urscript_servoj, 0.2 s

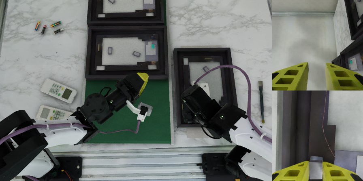R joints 43 63 29 -34 9 39, 187 -175 39, 38 12 -92, 3 -99 -12, 16. L joints -50 92 22 68 0 91, 259 -18 166, 63 -78 -3, -1 3 -100, 20. Camera -1 -2 856, 30 2 -95, -2 -100 -3
servoj([0.7517, 1.1017, 0.5069, -0.5981, 0.1546, 0.6779]) # right
rq_move(212) # right
servoj([-0.8731, 1.6092, 0.3839, 1.1941, -0.0014, 1.5859]) # left
rq_move(201) # left

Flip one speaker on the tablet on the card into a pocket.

servoj([0.7507, 1.0995, 0.5063, -0.6005, 0.1563, 0.6852]) # right
rq_move(171) # right
rq_move(199) # left
